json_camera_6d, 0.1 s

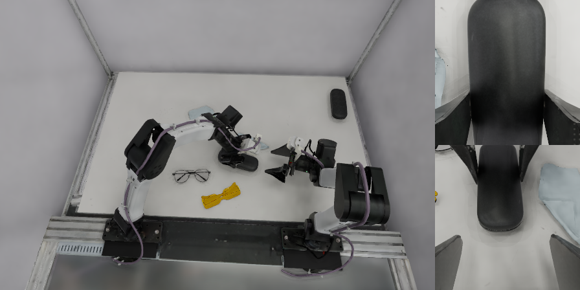R 197 58 977, -92 -22 34, 36 -80 47, 81. L 78 54 1037, 59 56 58, -31 83 -47, 63. Camera 960, -2 -49 -87
{"right": {"position": [0.197, 0.058, 0.977], "rotation": [-0.168, -0.552, -0.816, 0.364, -0.804, 0.469], "gripper": 0.081}, "left": {"position": [0.078, 0.054, 1.037], "rotation": [0.744, -0.095, -0.662, -0.312, 0.826, -0.469], "gripper": 0.063}}

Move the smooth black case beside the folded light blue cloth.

{"right": {"position": [0.197, 0.058, 0.977], "rotation": [-0.168, -0.552, -0.817, 0.363, -0.805, 0.469], "gripper": 0.082}, "left": {"position": [0.080, 0.057, 1.034], "rotation": [0.730, -0.109, -0.674, -0.322, 0.815, -0.481], "gripper": 0.021}}
